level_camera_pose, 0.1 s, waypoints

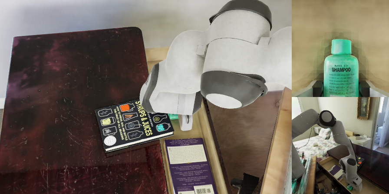R 122 1079 713, 1 100 0, -13 0 99, 41. Camera 978, 0 81 59, 100 0 0
R531770428501600500487500599041

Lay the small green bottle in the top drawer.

R531767428501600500487500599058
